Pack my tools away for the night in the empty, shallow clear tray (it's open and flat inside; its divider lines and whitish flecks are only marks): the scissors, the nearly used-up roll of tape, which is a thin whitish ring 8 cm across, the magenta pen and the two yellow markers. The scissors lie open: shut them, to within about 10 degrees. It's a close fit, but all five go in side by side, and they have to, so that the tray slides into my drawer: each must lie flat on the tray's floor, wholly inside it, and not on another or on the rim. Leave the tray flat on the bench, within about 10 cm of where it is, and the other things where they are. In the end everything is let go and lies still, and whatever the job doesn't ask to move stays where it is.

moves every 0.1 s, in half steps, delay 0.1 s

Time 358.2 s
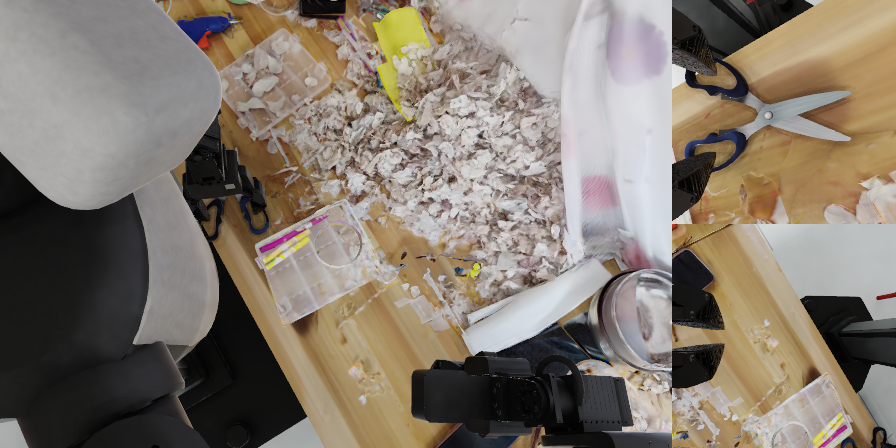C575 R531690245466594502506500600013e517604174 L453737315503598480599500514075e408650387

L502512501e487506496
L500508500e487504496
L497504501
hold
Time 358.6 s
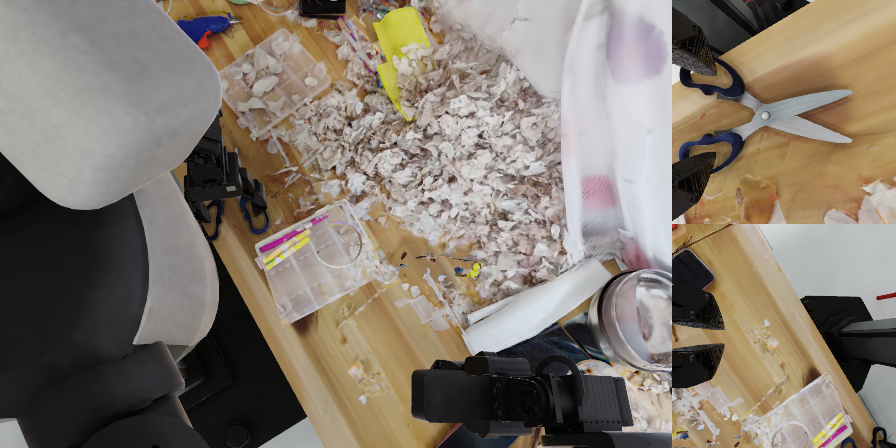C575 R531690245466594502506500600013e517604174 L453738315503598479599500514075e407651387

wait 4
L502492496500498500492
L503486495498498499492
L503486490498500499484
L501492494500500500484
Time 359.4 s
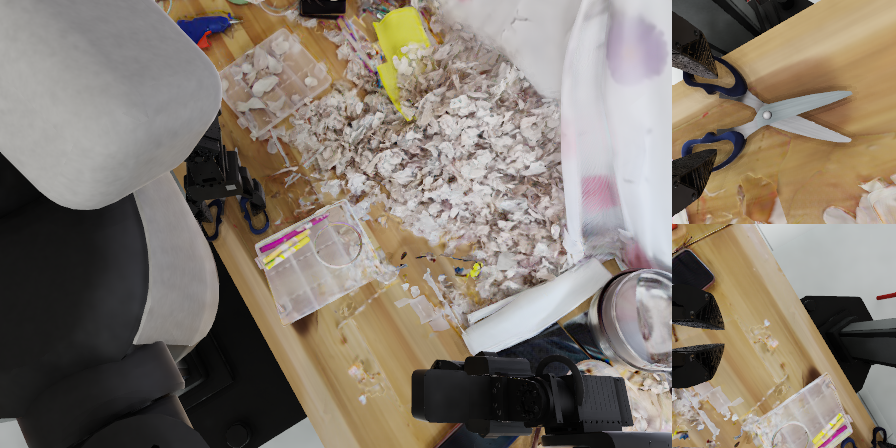C575 R531690245466594502506500600013e517604174 L454737315503598479599500515067e408651387

L501494494500502500484
L502494492498502499484
L501494494498500499484
L501494494500500500484
